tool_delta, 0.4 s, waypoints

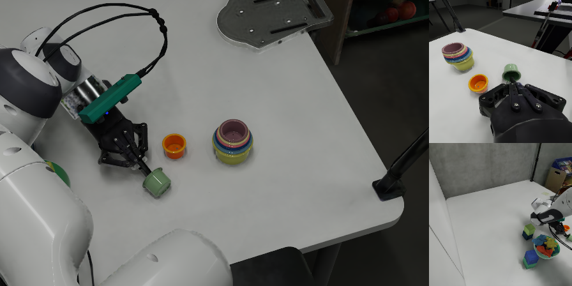R -139 1120 729, 61 59 -52, -65 0 -76, 0. Camera 1152, 0 81 58, 100 0 0

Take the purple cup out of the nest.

R583448478502448490500
